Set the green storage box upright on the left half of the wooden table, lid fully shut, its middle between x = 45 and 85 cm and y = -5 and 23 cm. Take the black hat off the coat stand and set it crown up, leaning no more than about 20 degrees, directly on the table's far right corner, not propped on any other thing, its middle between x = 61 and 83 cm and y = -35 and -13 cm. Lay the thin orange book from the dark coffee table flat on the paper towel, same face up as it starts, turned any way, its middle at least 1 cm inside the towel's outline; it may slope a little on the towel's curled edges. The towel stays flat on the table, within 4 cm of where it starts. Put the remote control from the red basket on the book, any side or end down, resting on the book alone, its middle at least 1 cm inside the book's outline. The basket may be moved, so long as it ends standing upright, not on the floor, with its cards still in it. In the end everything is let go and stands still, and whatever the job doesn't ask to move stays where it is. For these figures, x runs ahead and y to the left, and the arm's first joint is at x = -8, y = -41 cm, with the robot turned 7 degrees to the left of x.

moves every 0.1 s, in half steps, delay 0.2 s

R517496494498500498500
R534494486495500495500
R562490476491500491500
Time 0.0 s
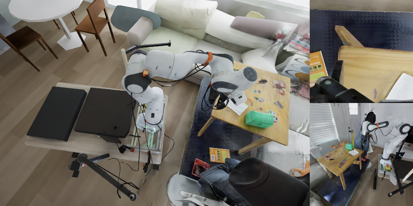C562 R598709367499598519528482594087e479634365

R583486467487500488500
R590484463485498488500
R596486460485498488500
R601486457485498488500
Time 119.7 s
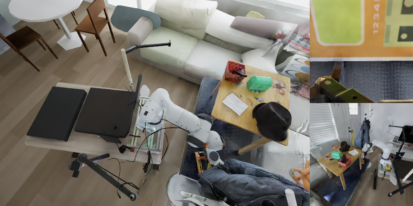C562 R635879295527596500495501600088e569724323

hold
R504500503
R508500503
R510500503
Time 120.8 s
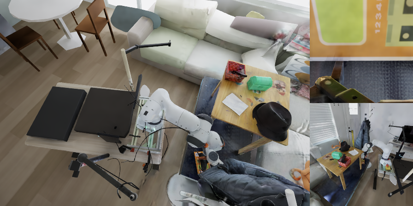C562 R633879294526597500495502600088e568724323

R502498502502508498500
R502498502502510498500
R502498502502512498500
R501498504502512498500
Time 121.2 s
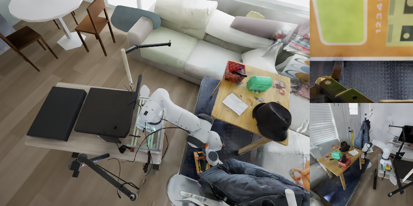C562 R631879293525597499497502600088e568723323

R501498506504512499500
R503498506504512499500
R503498508504512499500
R503498508504514499500
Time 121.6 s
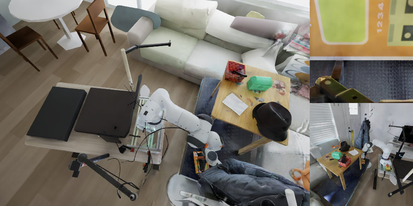C562 R629879293525597498500502600088e568723322

R505498511504514499500
R505498511504514499500
R504498513504512499500
R504498513506512499500
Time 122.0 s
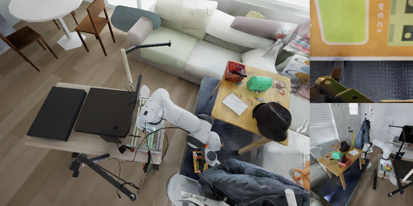C562 R627879292524597497504502600088e568722322

R504498515506512499500
R504498515506512499500
R504498515504514499500
R504498517504514499500
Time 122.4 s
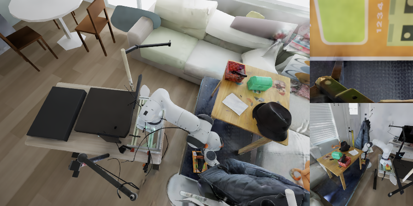C562 R626879292523597497507502600088e568722322

R506498517504512499500
R506498517504512499500
R506498517506512499500
R506498519506512499500
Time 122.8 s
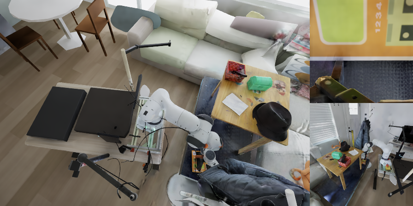C562 R624879292522597496511502599088e568721321

R506498519506512497500
R508498519504512497500
R508498519504512497500
R508498519504512499500
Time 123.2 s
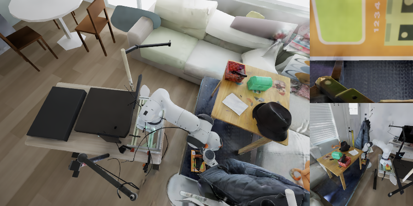C562 R622879293521598495514502599088e568721321

R510498519506510499500
R510498519506510499500
R510498519504510499500
R510498519504510499500
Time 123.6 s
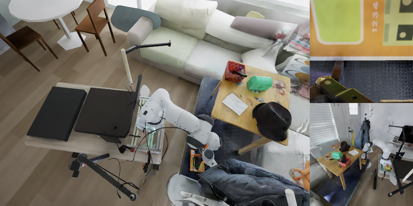C562 R620879293521598495517502599088e567721320

R510498519504512497500
R510498519504512497500
R509498521506512497500
R510498519506510497500
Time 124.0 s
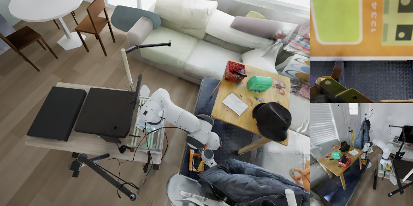C562 R618879293520598494519502598088e567720320

R510498519506510497500
R510498519506510497500
R510498519504510497500
R512498520504510499500
